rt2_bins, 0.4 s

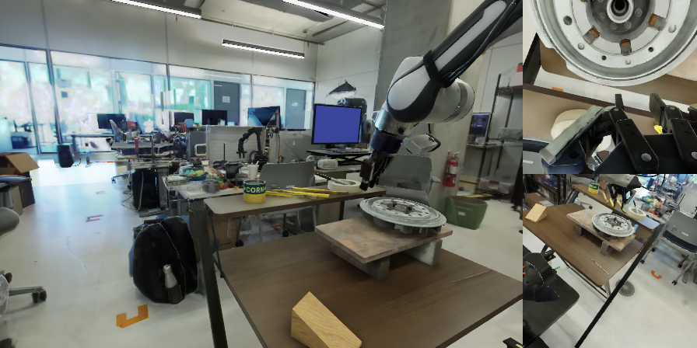R 777 -51 184, 32 3 -95, -30 95 -7, 37. Camera 243 530 358, 89 -40 -20, -40 -91 2

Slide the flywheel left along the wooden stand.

0 104 99 125 131 142 103 150
